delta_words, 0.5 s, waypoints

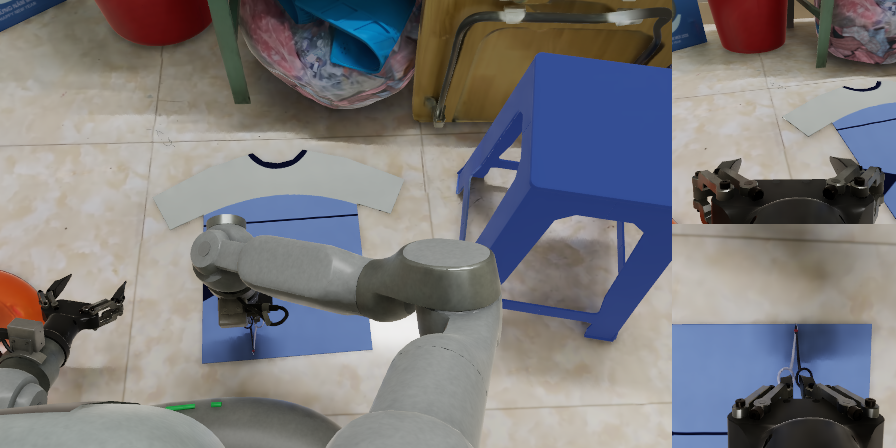R -153 1120 348, 1 100 -1, -100 1 -9, 8. L -417 1029 395, 10 56 82, 99 2 -13, 97. Camera 1167, 0 90 44, 100 0 0

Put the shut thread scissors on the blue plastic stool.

R right 38 up 92 away 15 ccw 7 close 8
